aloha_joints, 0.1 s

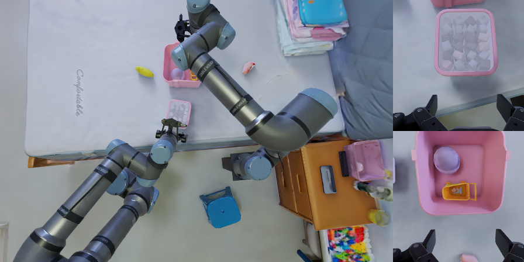R joints -54 -108 -77 -86 83 -47, 598 -107 278, 7 -10 -99, 99 -12 8, 88. L joints -127 -61 -142 -47 98 -21, 215 59 171, 34 -9 -93, -25 -97 0, 88. Camera 90 -6 1091, 13 -5 -99, -9 -100 4
[-2.213, -1.070, -2.479, -0.823, 1.706, -0.368, 1.00, -0.940, -1.886, -1.337, -1.499, 1.448, -0.819, 1.00]

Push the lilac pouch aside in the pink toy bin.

[-2.213, -1.070, -2.479, -0.823, 1.706, -0.368, 1.00, -0.880, -2.070, -1.216, -1.530, 1.459, -1.027, 1.00]
